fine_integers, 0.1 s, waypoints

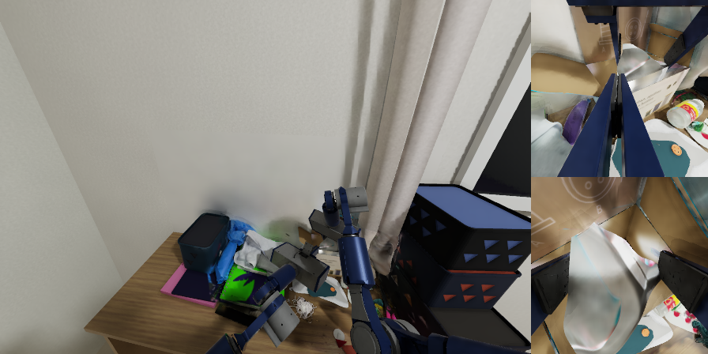R 628 -276 106, 36 -34 -87, -68 -74 1, 79. L 589 -185 115, 72 -61 -33, -65 -76 0, 0. Base. Camera 106 0 621, 91 0 -41, 0 -100 1
62839,-27570,10634,26638,-10380,7116,7934,58928,-18491,11488,21415,-7817,15160,0,0,0,0

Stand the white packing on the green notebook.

62814,-27599,16342,26409,-10532,8369,7460,58824,-18500,11215,21672,-7781,14990,0,-10,-5,-3
